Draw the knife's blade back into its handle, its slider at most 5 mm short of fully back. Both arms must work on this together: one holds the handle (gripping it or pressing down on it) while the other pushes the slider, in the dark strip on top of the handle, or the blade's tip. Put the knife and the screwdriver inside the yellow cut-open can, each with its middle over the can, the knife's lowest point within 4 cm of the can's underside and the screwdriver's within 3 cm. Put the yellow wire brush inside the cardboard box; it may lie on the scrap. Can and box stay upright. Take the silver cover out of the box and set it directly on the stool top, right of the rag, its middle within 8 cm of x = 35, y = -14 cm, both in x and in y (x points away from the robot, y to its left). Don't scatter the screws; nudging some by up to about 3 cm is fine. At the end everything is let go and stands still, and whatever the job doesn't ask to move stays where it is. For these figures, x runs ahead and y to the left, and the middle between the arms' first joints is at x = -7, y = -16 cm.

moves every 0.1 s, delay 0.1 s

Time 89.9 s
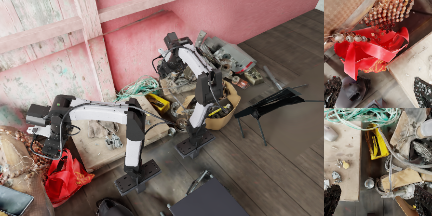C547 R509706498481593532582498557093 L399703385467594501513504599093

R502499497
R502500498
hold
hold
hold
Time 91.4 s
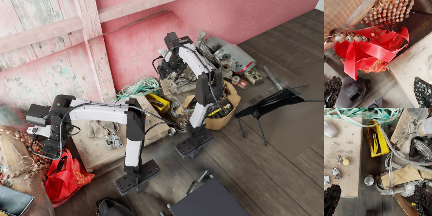C547 R509705496481593530581497558093 L399703385467594501513504599093

hold
hold
hold
hold
hold
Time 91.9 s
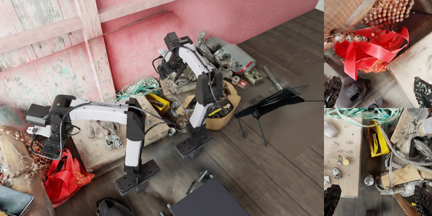C547 R509705496481593530581497558093 L399703385467594501513504599093

done
